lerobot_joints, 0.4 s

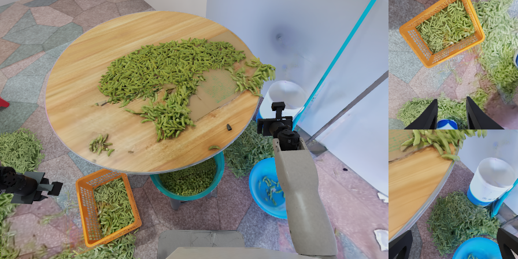R joints 5 -8 0 97 0 -39 -1, 601 -281 87, 80 -8 -60, 0 -99 14, 89. L joints 44 92 -94 -98 -3 5 41, 296 597 58, -1 1 -100, -100 4 1, 30. Torso joints -239. Base. Camera 161 59 797, 48 -1 -88, 0 -100 1
{"right_j1.pos": 5.4, "right_j2.pos": -7.7, "right_j3.pos": 0.3, "right_j4.pos": 97.3, "right_j5.pos": -0.3, "right_j6.pos": -39.3, "right_j7.pos": -1.0, "right_grip.pos": 99, "left_j1.pos": 44.1, "left_j2.pos": 91.8, "left_j3.pos": -93.8, "left_j4.pos": -97.9, "left_j5.pos": -2.7, "left_j6.pos": 5.3, "left_j7.pos": 40.6, "left_grip.pos": 33, "t1.pos": -238.6, "forward.pos": 0.0, "left.pos": 0.0, "turn_left.pos": 0.0}

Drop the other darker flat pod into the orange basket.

{"right_j1.pos": 5.4, "right_j2.pos": -7.7, "right_j3.pos": 0.3, "right_j4.pos": 97.3, "right_j5.pos": -0.3, "right_j6.pos": -39.3, "right_j7.pos": -1.0, "right_grip.pos": 99, "left_j1.pos": 46.0, "left_j2.pos": 85.6, "left_j3.pos": -91.8, "left_j4.pos": -106.4, "left_j5.pos": -1.7, "left_j6.pos": 20.4, "left_j7.pos": 44.5, "left_grip.pos": 34, "t1.pos": -238.6, "forward.pos": 0.0, "left.pos": 0.0, "turn_left.pos": 0.0}
